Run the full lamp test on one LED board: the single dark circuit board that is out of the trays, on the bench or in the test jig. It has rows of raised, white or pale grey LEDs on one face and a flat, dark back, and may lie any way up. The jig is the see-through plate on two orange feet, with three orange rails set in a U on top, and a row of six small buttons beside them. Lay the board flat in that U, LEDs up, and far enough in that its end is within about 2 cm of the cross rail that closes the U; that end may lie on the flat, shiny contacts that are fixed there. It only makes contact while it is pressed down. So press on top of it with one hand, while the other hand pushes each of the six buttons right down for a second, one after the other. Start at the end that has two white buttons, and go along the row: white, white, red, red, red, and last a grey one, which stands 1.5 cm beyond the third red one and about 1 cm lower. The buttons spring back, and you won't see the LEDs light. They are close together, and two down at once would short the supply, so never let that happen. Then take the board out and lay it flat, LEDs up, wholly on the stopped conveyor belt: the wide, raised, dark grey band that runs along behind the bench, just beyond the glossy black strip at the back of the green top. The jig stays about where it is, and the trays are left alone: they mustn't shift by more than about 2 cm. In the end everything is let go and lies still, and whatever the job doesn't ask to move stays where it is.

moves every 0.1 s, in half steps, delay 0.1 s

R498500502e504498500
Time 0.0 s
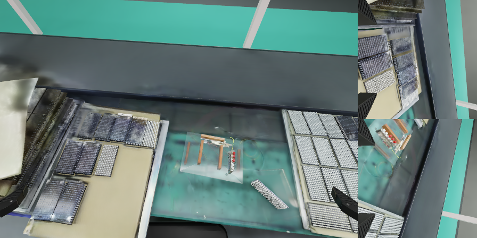C560 R611626278471557576593499537108e594640182 L387629279531556576593499463108e401635171

R497502510498498498500e512492499
R491504522496494496500e526482499
R482510531494492494500e538474498
R476518535490490493500e546466500
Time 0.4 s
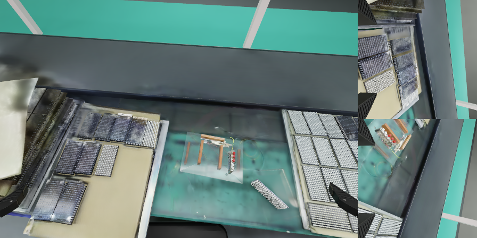C560 R610626282470559575592497539108e598638182 L387629279531556576593499463108e401635171

R466528538487488491500e552458501
R460540536483486491500e556450505
R453552527479486491500e561444509
R451564519475486487500e561440515
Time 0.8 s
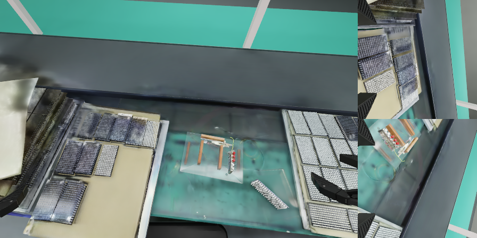C560 R603632290468567567588496546108e608629183 L387629279531556576593499463108e401635171

R448574505471484486500e559438521
R447582489471484486500e553436525
R455586474469486484500e548438528
R462586460467486482500e544440534
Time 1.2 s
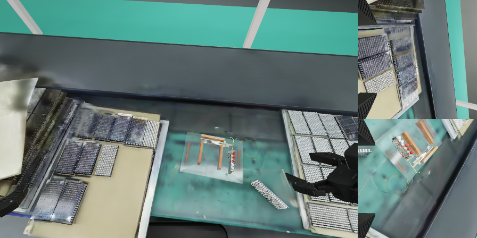C560 R592647291470581550583497556108e620617187 L387629279531556576593499463108e401635171

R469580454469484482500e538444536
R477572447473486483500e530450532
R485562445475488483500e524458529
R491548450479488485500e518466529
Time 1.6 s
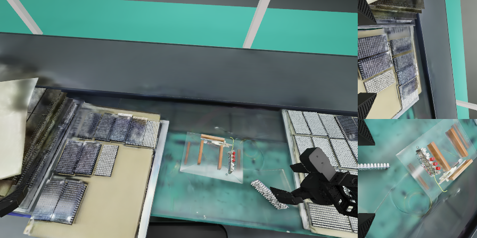C560 R586662282477593530577498564108e627606194 L387629279531556576593499463108e401635171

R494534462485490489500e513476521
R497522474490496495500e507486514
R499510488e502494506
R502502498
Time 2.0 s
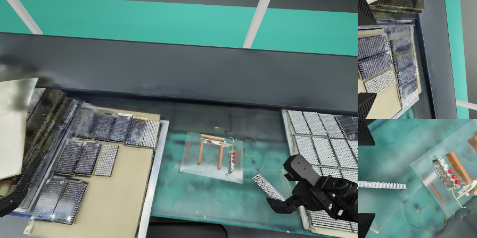C560 R585668275482596520574500568108e629602198 L387629279531556576593499463108e401635171

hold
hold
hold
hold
